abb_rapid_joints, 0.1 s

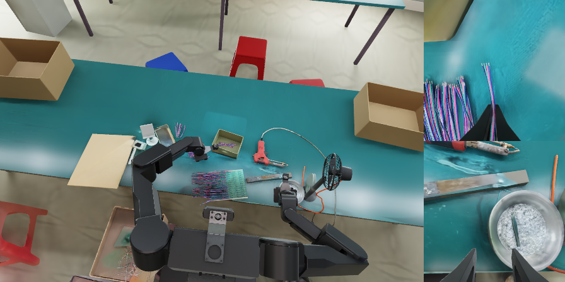R joints -14 59 46 -128 -38 -54 64, 350 -316 104, 57 -11 -82, 1 -99 14, 35. L joints 66 -21 -88 56 63 -31 -60, 532 110 13, 6 -13 -99, -94 -34 -1, 4. Camera -102 18 1269, 52 3 -86, 10 -99 2
T_ROB_R: MoveAbsJ [-14.3,59.2,45.8,-127.5,-37.9,-53.8,63.7], vmax, fine, tool0;
T_ROB_R: g_MoveTo 35.2;
T_ROB_L: MoveAbsJ [65.5,-21.1,-88.3,56.3,62.5,-30.6,-59.8], vmax, fine, tool0;
T_ROB_L: g_MoveTo 3.6;

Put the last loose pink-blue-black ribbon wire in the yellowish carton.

T_ROB_R: g_MoveTo 35.3;
T_ROB_L: MoveAbsJ [66.1,-21.5,-88.0,57.3,63.0,-30.8,-61.3], vmax, fine, tool0;
T_ROB_L: g_MoveTo 0.0;
